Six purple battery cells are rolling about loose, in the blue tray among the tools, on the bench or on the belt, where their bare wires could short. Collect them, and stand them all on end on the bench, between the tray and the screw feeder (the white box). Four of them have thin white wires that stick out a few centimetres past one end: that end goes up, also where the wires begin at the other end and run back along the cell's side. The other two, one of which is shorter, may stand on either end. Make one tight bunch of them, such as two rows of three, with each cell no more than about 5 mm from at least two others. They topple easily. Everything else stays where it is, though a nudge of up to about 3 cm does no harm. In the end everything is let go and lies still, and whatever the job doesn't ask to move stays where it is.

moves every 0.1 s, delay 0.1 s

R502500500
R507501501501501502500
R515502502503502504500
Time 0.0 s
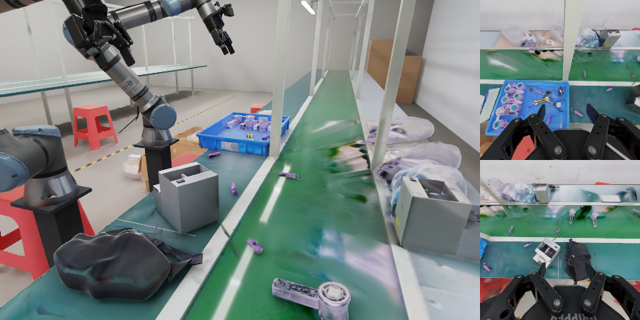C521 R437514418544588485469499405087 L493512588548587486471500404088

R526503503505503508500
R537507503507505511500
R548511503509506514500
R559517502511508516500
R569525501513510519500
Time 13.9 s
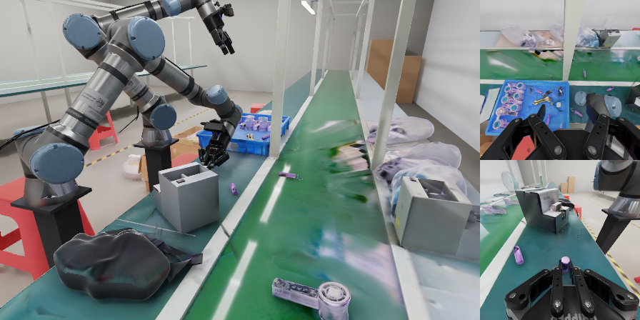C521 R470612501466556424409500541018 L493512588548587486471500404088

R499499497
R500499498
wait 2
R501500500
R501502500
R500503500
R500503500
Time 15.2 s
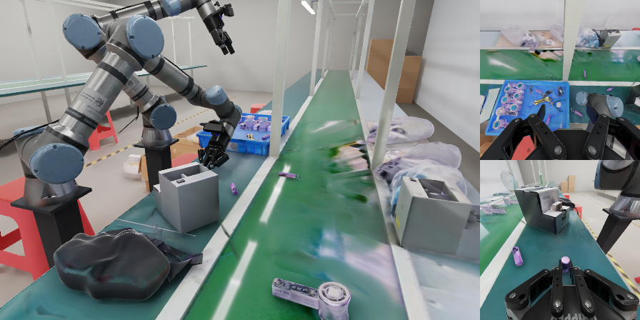C521 R469612500466556425409500541018 L493512588548587486471500404088

R499501500500500500514
R500500503500500500514
R502499505
R504497510
R506495514
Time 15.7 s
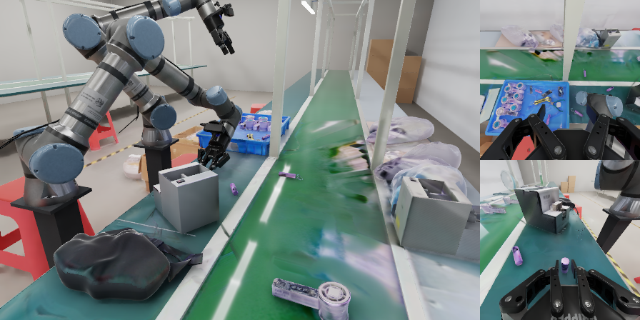C521 R470612500466556425409500541032 L493512588548587486471500404088

R505495513
R505492514
R505490514
R505486513
R505483512
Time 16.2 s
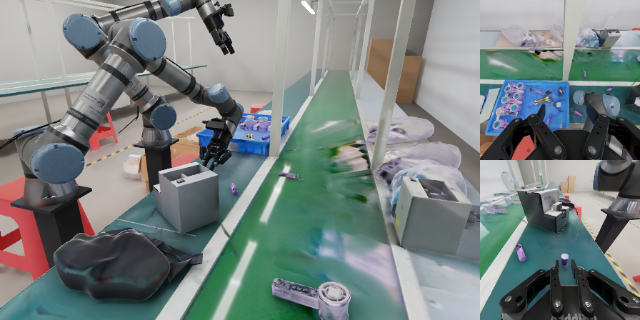C521 R471610504466556425409500541032 L493512588548587486471500404088

R504481509
R503479507
R501478503
R500476501
R500480500
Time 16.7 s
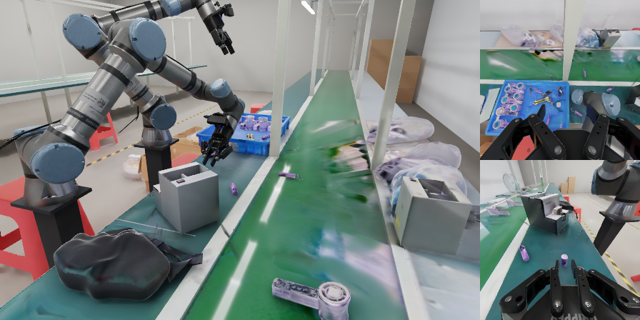C521 R472605506465556424409500541032 L493512588548587486471500404088

R500486500
R500491500
R500494501
R500496501
R500498501
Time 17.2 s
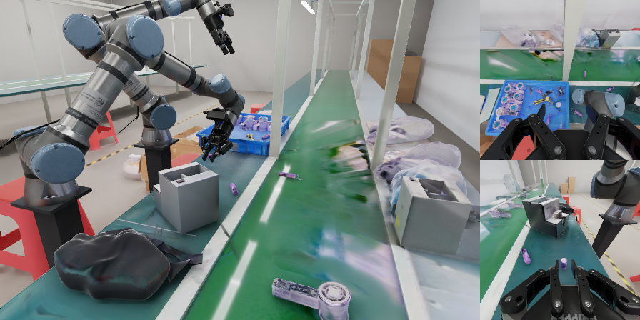C521 R472602506465556425409500541032 L493512588548587486471500404088

hold
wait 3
R501496495
R502482483502503498500
R502461463504507496500
R500436438507512494500
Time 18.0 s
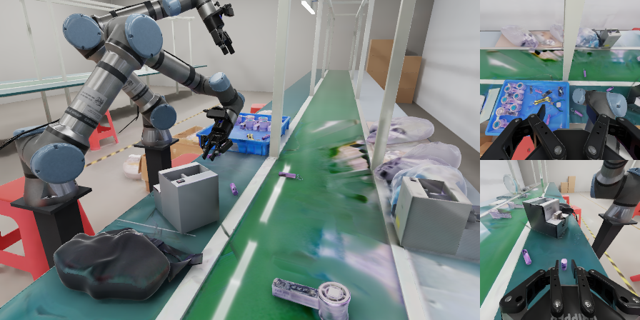C521 R472599506466557425409500542032 L493512588548587486471500404088

R494413413509516491500
R492427425508513492500
R482416409509516490500
R468409394510518488500
R471426413508515490500
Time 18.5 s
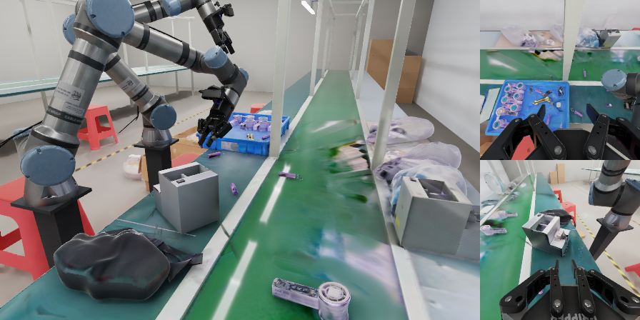C521 R471578484461566435416504554032 L493512588548587486471500404088

R456420399509518488500
R464443425506514491500
R448437412507516488500
R431434403508518486500
R441448421506515489500
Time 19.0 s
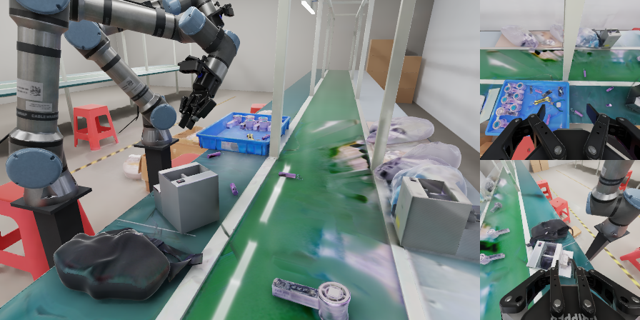C521 R460555457460575448427509568032 L493512588548587486471500404088

R428448418506517487500
R421454422506517487500
R417458426505517487500
R421466436505515488500
R436476452503512491500
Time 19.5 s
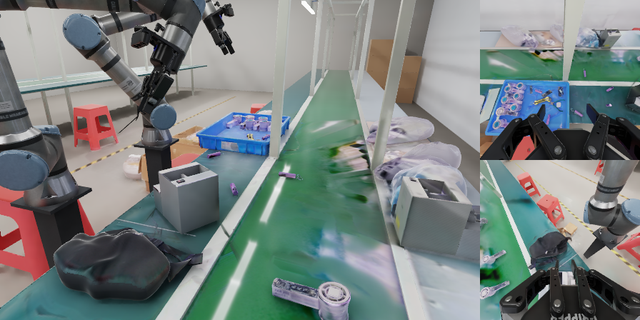C521 R438539432463584460442513580032 L493512588548587486471500404088

R456486469502508494500
R473493483501505497500
R485497491
R493499496
R496500498
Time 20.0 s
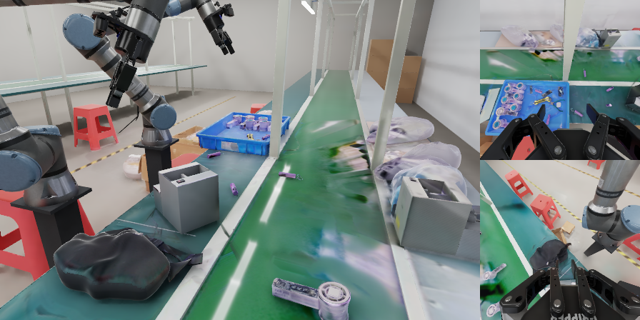C521 R425534423466587464450515585032 L493512588548587486471500404088

R498500499
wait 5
L503501502499499501500
L510506507497496503500
L521513515493492507500
L534523525489486512500
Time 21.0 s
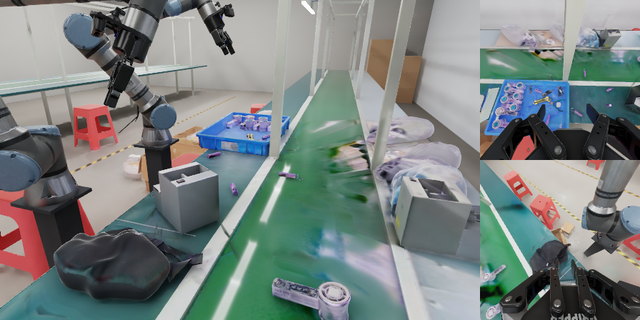C521 R424534422465587465450515585032 L494512589547587485472499404088

L547534535486480517500
L559548544482475521500
L567563552480470526500
L572579558479466529500
L574594561479463533500
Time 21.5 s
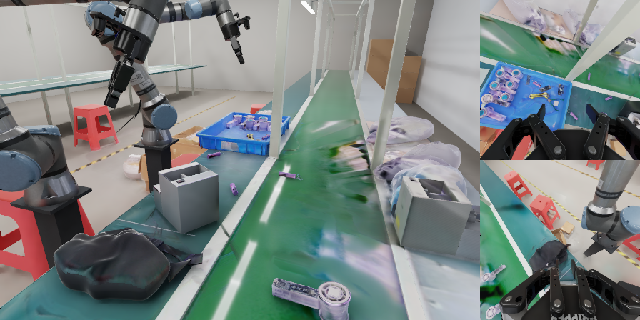C521 R424534422465587465450515585032 L508524599534592480495480402088

L556577547484471526500
L554587547485470527500
L550597546485469529500
L549612548485466532500
L537592538489473526500
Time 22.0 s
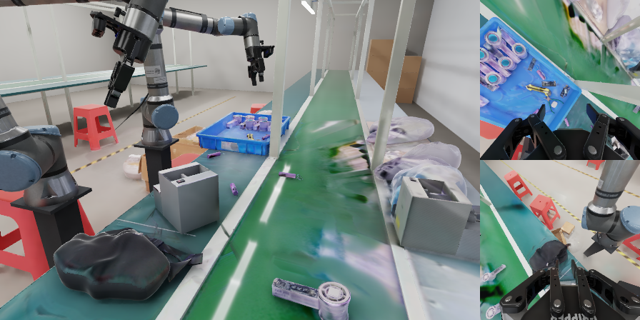C521 R425534422465587465450515585032 L527550615513595470535468412088

L532598536490473527500
L526601532491474526500
L522605530492474527500
L518602526493475526500
L512590521494479523500
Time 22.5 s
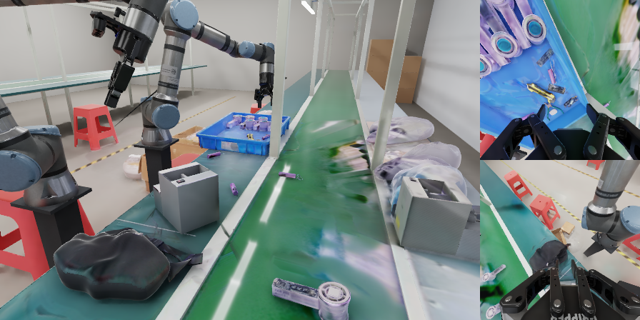C521 R425534422465587465450515585032 L537581625496592461567474431088

L508568515496484517500
L504545509497490511500
L502526506498494506500
L501514503499497503500
L501506502
